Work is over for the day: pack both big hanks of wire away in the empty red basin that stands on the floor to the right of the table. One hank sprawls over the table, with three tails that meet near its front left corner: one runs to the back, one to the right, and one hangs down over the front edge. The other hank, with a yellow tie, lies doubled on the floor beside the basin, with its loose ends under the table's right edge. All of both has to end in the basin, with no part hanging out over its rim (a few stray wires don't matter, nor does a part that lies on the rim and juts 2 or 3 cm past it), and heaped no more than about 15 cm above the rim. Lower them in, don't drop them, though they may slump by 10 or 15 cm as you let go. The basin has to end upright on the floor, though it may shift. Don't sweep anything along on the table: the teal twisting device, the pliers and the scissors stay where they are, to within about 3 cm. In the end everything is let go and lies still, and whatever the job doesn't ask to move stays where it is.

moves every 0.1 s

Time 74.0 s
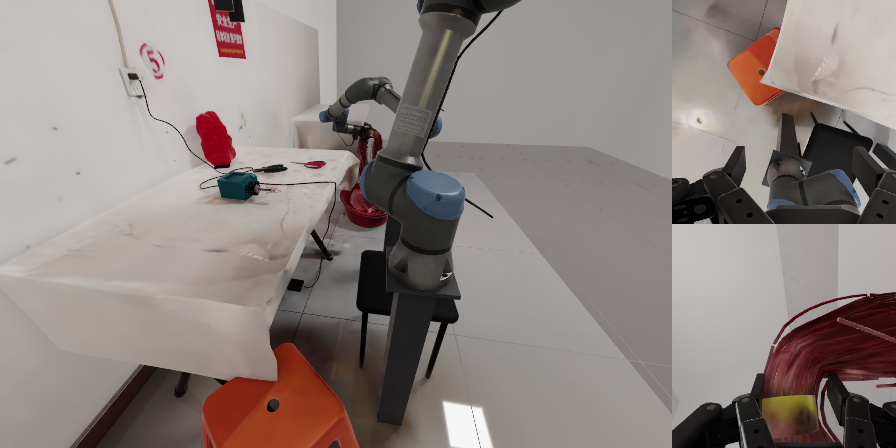C531 R578613761598519509480597516053 L468491359501600500485500599087

R495516489
R496516488
R496516489
R497515489
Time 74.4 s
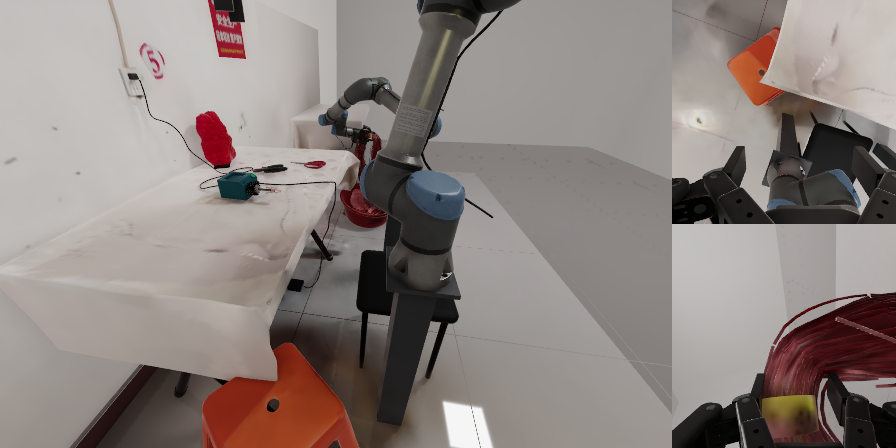C531 R577618757598519509480597515053 L468491359501600500485500599087

R496514490
R496515490
R496517489
R496517489
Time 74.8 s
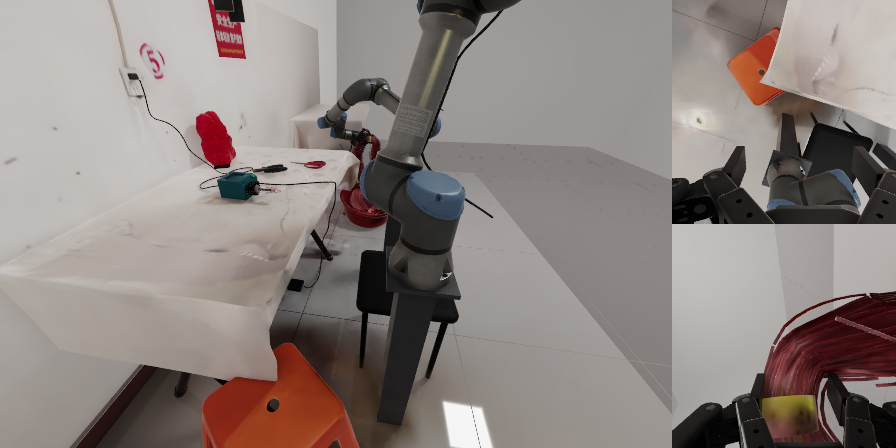C531 R575623754598519509480597515053 L468491359501600500485500599087

R496517488
R496517489
R496517489
R497515490
